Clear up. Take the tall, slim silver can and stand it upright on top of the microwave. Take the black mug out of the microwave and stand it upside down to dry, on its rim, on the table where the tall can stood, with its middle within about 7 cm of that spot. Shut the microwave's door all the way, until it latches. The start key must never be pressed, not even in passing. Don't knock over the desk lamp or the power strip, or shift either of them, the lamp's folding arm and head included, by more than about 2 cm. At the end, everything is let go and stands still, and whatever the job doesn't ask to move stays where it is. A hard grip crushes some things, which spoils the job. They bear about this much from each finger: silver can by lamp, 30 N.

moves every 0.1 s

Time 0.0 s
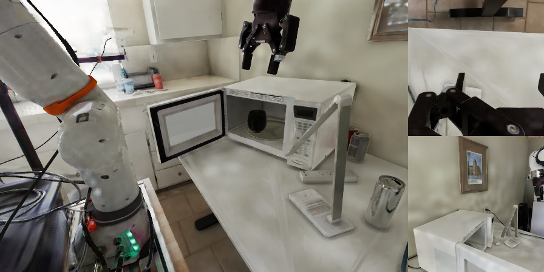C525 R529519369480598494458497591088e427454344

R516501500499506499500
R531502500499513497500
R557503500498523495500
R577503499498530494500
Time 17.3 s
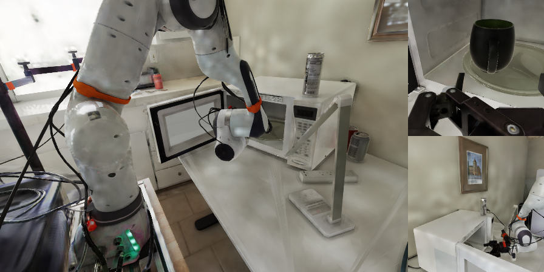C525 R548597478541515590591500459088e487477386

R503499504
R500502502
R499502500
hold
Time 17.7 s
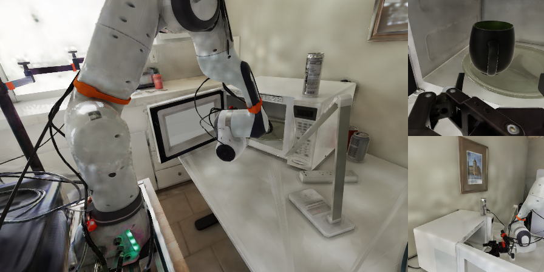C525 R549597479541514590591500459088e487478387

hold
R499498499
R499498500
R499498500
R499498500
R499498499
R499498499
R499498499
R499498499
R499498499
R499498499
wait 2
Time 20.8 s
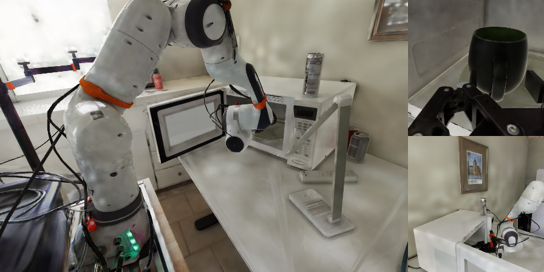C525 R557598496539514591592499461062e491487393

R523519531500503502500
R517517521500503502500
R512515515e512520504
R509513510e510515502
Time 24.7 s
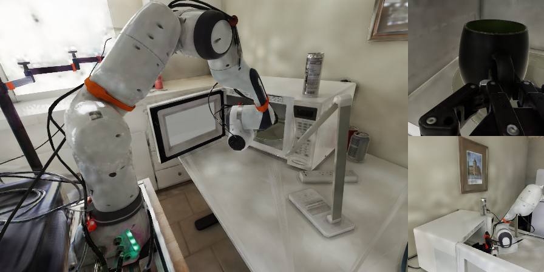C525 R561601502541515590591499459018e494491394

R455479442496498490490
R446481428496498487490
R442481421495498483490e478453461
R439481419495497481490e476456461
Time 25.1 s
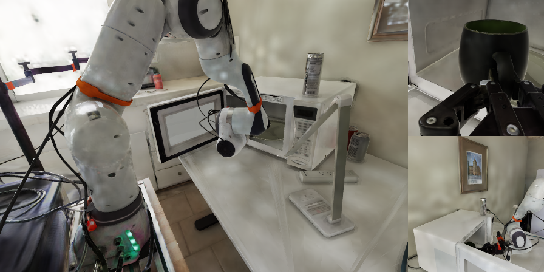C525 R548600483541517590591485461018e488480388

R443473428491494470490
R448464440488491460490
R461453462486487451490
R472447479485485447490
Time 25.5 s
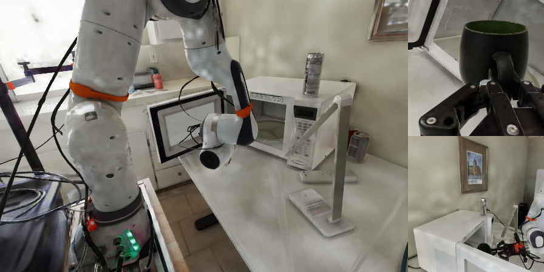C525 R535595464540515590580447473018e481470380

R480444491484485444490
R484445496483485443490
R486444499483485442490
R488444499483486441490
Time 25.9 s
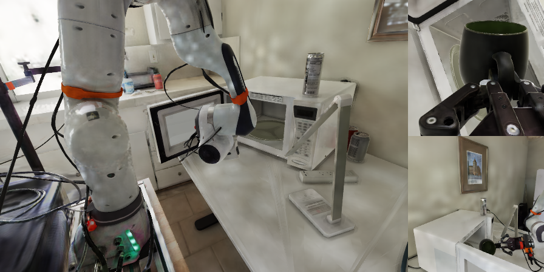C525 R531583461536512593547412493018e473464375

R493442499482488441490
R496440499482489440490
R500435500483491440490
R503431500484492439490
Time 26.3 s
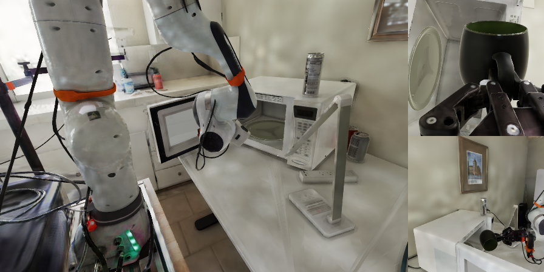C525 R531569460533508594491401512018e462458368

R507427501485494438490
R510425502486495438490
R514424503486496438490
R517424504487496437490
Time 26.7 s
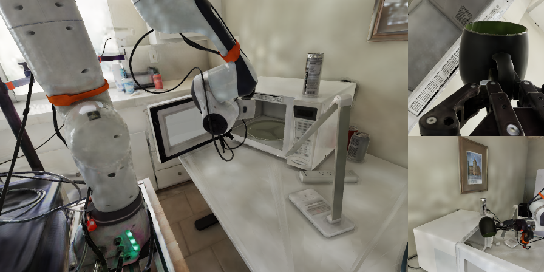C525 R533549460532502595437426523018e450454360

R533432512488497441490
R548440521490498444490
R562461531493499455490
R571480540495500465490
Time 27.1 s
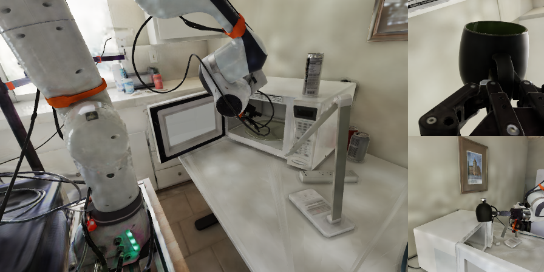C525 R544529463531493595407476528018e448454358

R575498546497499474490
R578509550498499479490
R567522545499498484490
R555531538500498487490
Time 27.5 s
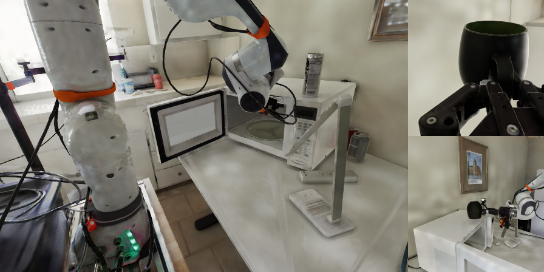C525 R561530473531490595405493530018e462458366

R538532527501497490490
R525529519501498493490
R517520513502498494490
R513512509502498495490
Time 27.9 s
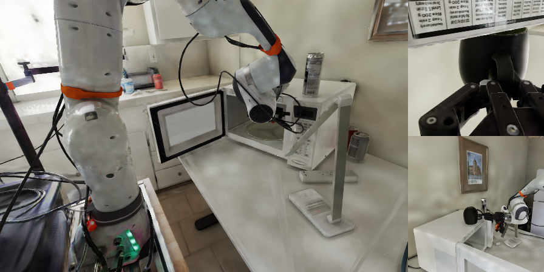C525 R566541477530490595404497529018e473463372

R511504508502498495490
R510503507502499496490
R509503506502499496490
R509502506502499496490
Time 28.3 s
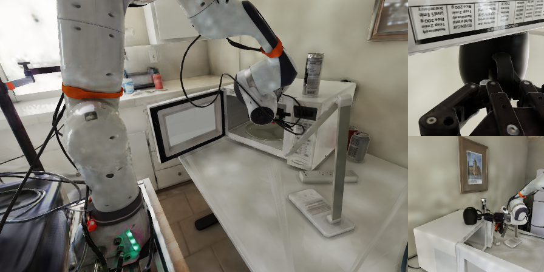C525 R566541477529489595404497529018e474463373

R509502506501499497490
R509502506501499497490
R509502506501499497490
R509502506501499497490
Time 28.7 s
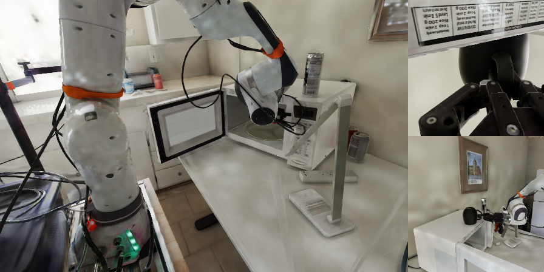C525 R567541477529489595404498529018e475464373

R506502505
R503501504
R500500502
R497500501
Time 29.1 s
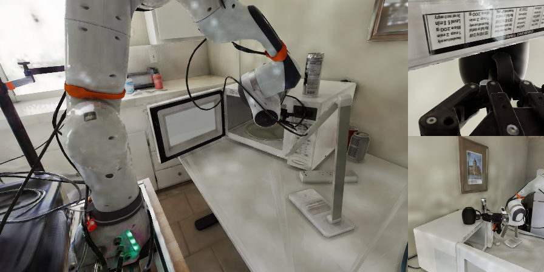C525 R569542479529487595404500529018e477466374

R496500500
R496500500
R497500499
R497500499
R498500499
R498500499
R498500499
R498500499
R498500498
R498500498
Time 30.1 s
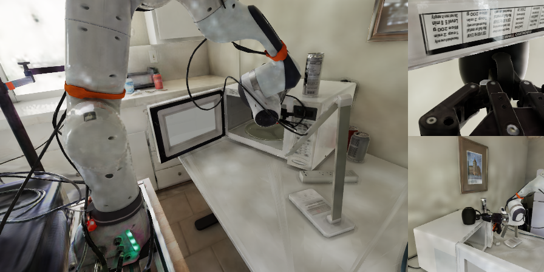C525 R569542479528487595404500528018e477466374

R498500498
R499500498
R499500498
hold
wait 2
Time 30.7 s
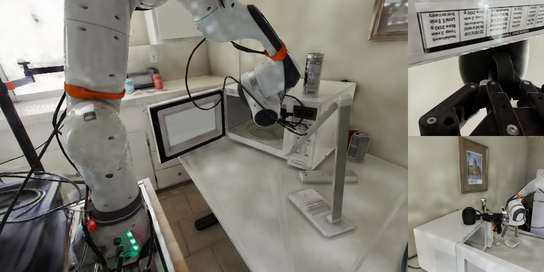C525 R568542479528487595404500528018e477465374

hold
hold
hold
R501499500500500501538
R501498500500500501538
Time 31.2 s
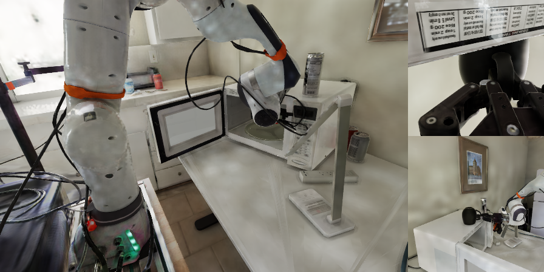C525 R568541479528487595404500528023e477465374

R501497500500500501537
R501498500500500500528
R500501499491500503519
R500503497482500505510
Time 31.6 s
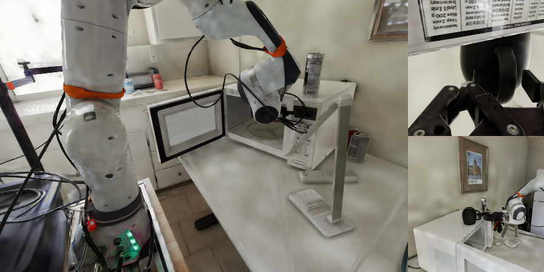C525 R569541478528491596404499528055e474464373

R498501496470500509500
R497494496462500511500
R496490497457500512500
R496489499458500512500
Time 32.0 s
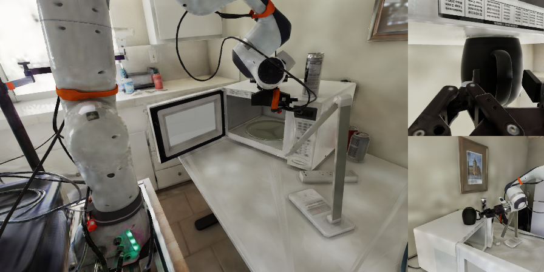C525 R567540474525532591404499527055e465459369

R500492502469501508500
R502501505473501508500
R504510506478501507500
R505514506476500509500
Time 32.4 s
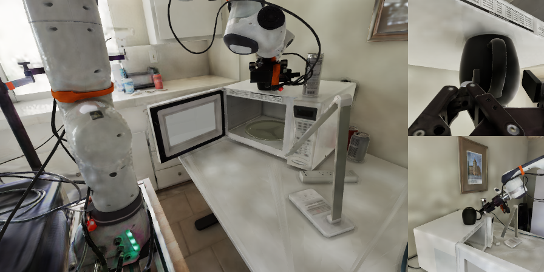C525 R566536473523559578404501527055e459457368

R505512508478501508500
R505510511475500509500
R506510512478501508500
R506511513471500511500
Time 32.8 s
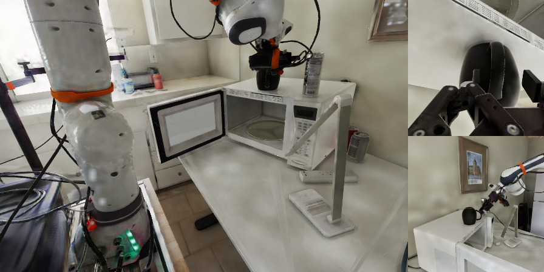C525 R566535473519577561404502528055e460457369

R508513514464500514500
R510512515456501516500
R515511516460501514500
R518512518466502511500
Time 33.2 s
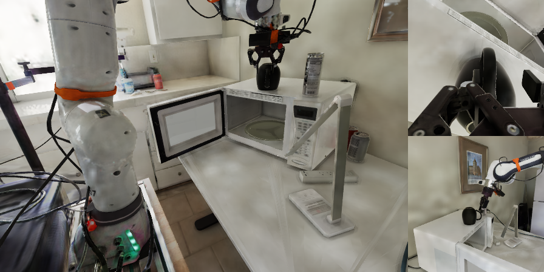C525 R564533474508596528404501527055e467462376

R518517517477501508500
R516519514486501505500
R512519510492500504500
R507516506494500503500
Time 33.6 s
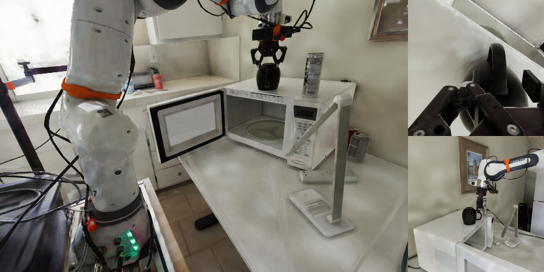C525 R567535477505599516404501529055e474468385

R503513504495499502500
R501512504496499502500
R501511505497499502460
R502508504498499501460
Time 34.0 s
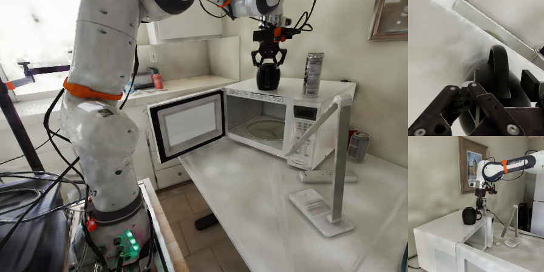C525 R568537477503599512404500528047e476470387

R502504503499500500460
R501501501500500500460
R500499500500500500467
R498498500500500500473
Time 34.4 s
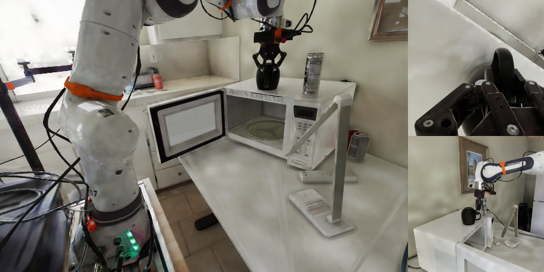C525 R568538478503599511404500528027e477472389

R498499500500500500473
R498499500500500500473
R499499499
R499499499
R499499499
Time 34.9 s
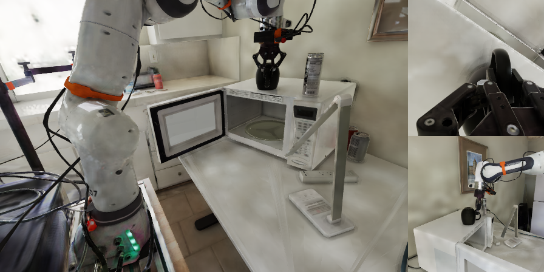C525 R568538478503599511404500528023e477472389

R499499499501500500477
R499499499501500500482
R499499499501500500482
R499499499501500500482
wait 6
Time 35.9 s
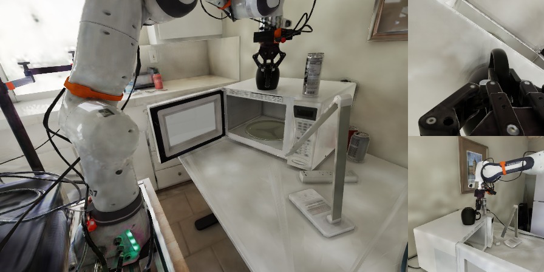C525 R568538478503599511404500528018e477472389

hold
hold
hold
hold
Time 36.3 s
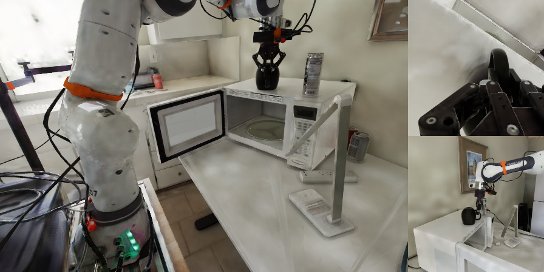C525 R568538477503599511404500529018e476471388

hold
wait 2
R498491499501499499490
R495482496503499499490
R483476476503503499490
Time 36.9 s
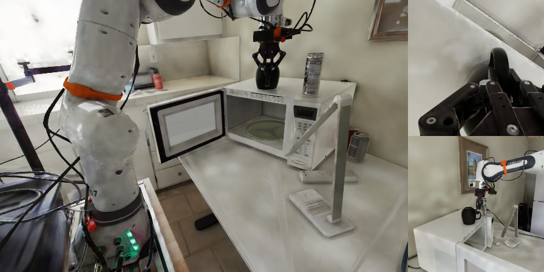C525 R568536477504599513404500529018e475470386

R472473456504506499490
R464476432502511499490
R459481417502516500490
R469482408501520500490
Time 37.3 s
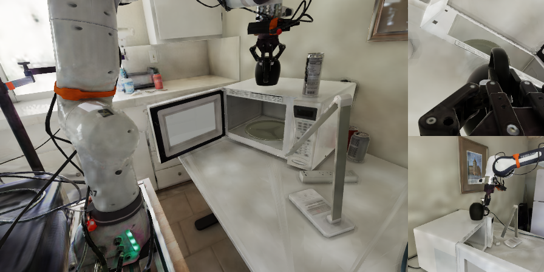C525 R562530464505599515407500536018e466461376

R482482404500522499490
R501479406500524499490
R517476411499525498490
R529475416499527498490
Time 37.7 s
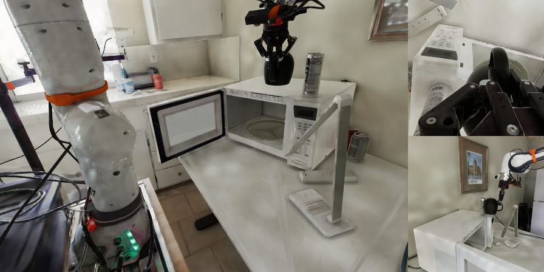C525 R562523433509598515419498559018e454454360

R536475420498528499490
R543482424497534500490
R549488427497540501490
R560501438497549501490
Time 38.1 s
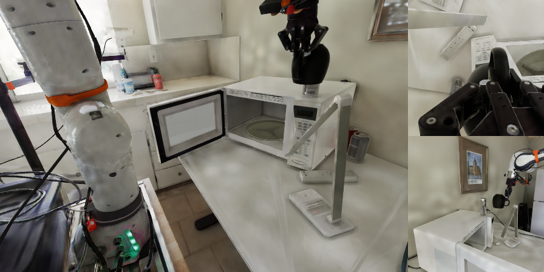C525 R574519409514598513445497583018e453454356

R569512448496555501490
R578525462496560501490
R586535472496562501490
R590541478495564500490
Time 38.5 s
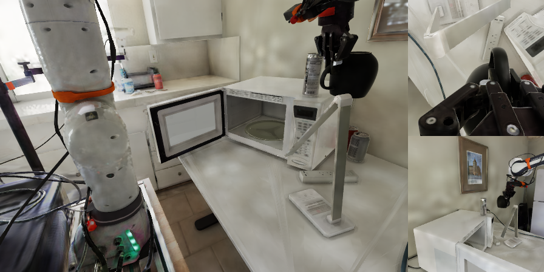C525 R590527395515599504501496600018e464458360

R592543479495564500490
R590544479494564500490
R587544478495564500490
R575550480495564501490
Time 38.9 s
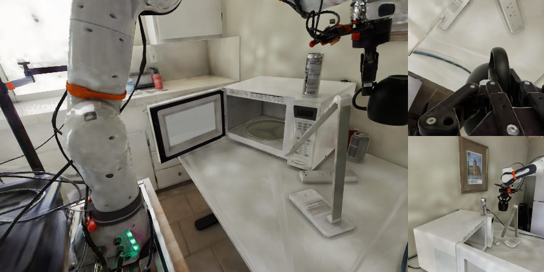C525 R610539388514599494556497583018e482467369

R564555483496564502490
R549564487496564502490
R538571490496564502490
R526579492495564502490
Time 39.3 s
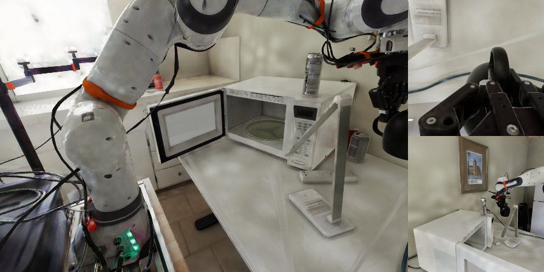C525 R624561381504599488597499523018e502488375

R516584493495564502490
R510586495495556502490
R506586496495549502490
R504582499495532502490
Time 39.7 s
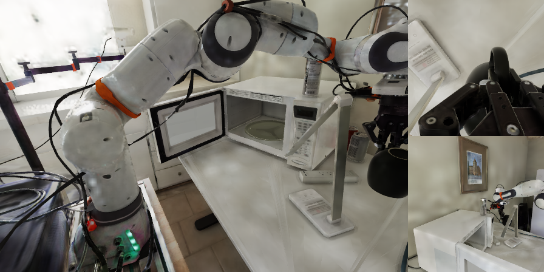C525 R627587378495599488594501467018e511506376

R503578502496519501490
R504567504496509500490e513543498
R504558505497504500490e510538498
R503543505
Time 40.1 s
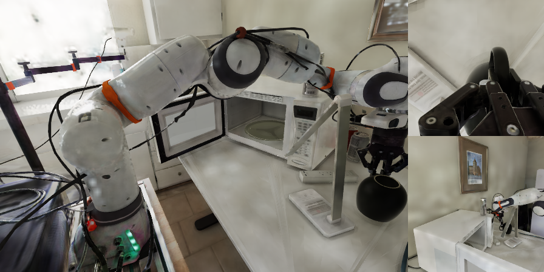C525 R627608378493599487590501456018e515516376

R503531503
R503521503
R503516504
R502512505
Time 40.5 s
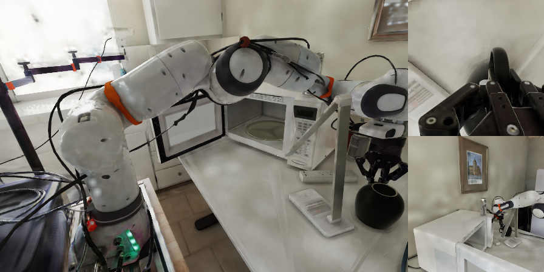C525 R627614378493599487589500455018e516520376

R502512504
R501512504
R501512504
R500512504
